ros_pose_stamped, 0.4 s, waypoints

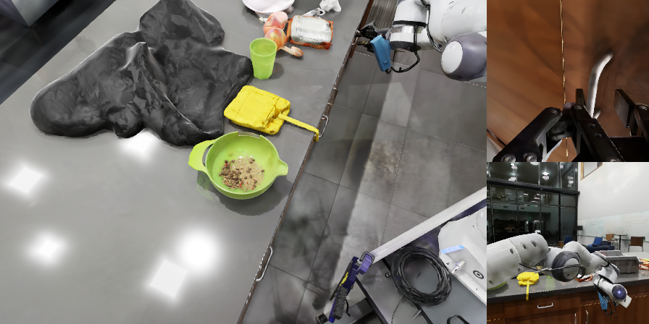R 824 -309 -89, 83 15 -53, 46 35 82, 33. Camera 55 621 763, 46 -23 -86, -46 -89 -1
pose: {position: {x: 0.8240, y: -0.3088, z: -0.0885}, orientation: {x: 0.470, y: 0.739, z: 0.327, w: 0.355}}
gripper: {position: 0.0325}

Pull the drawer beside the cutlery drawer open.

pose: {position: {x: 0.8443, y: -0.3134, z: -0.1027}, orientation: {x: 0.466, y: 0.737, z: 0.322, w: 0.368}}
